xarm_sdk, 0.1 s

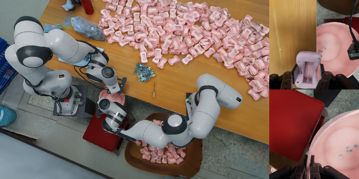R -95 162 -106, 0 0 -100, 100 6 0, 9. L 69 154 15, 1 3 -100, -96 29 0, 49. Camera -248 -21 1293, 24 1 -97, 5 -100 0
right.set_servo_cartesian([-95.0, 162.1, -105.9, -179.8, 0.1, 93.2])
right.set_gripper_position(81)
left.set_servo_cartesian([69.4, 154.0, 15.4, 179.9, 1.8, -106.7])
left.set_gripper_position(462)

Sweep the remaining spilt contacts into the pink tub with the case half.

right.set_servo_cartesian([-94.8, 162.2, -106.0, -179.8, 0.1, 93.2])
right.set_gripper_position(1)
left.set_servo_cartesian([61.9, 144.5, 18.3, 180.1, 0.0, -106.3])
left.set_gripper_position(456)
